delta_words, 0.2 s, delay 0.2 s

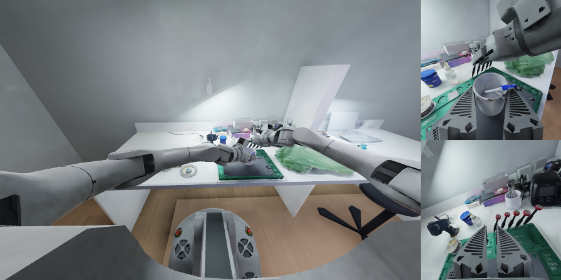R 294 447 748, -17 57 80, 95 32 -3, 26. L 252 471 621, 59 50 64, 73 0 -68, 93. Base. Camera 577, 0 50 87, 100 0 0

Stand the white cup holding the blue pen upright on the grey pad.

R right 7 down 4 away 6 tipaway 1 cw 5 tipleft 2 close 1 L right 12 down 12 near 4 ccw 1 close 27 B500500500
